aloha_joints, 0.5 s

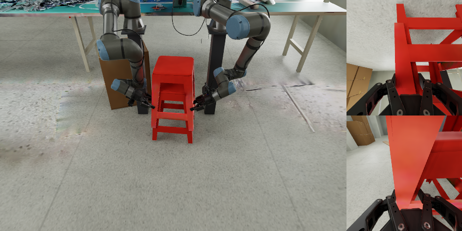R joints 113 -180 -110 -13 42 132, -380 -105 -403, 7 84 -54, 100 -8 0, 64. L joints 99 -199 -99 53 147 119, -352 155 -408, -7 -85 -52, 100 -9 0, 64. Camera -1612 -3 553, 76 2 -64, 1 -100 -1
[1.736, -3.474, -1.721, 0.922, 2.562, 2.074, 0.74, 1.972, -3.148, -1.923, -0.224, 0.740, 2.309, 0.73]

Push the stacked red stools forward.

[1.909, -3.590, -1.814, 1.252, 2.516, 2.218, 0.27, 2.289, -3.269, -2.179, -0.024, 0.893, 2.569, 0.27]
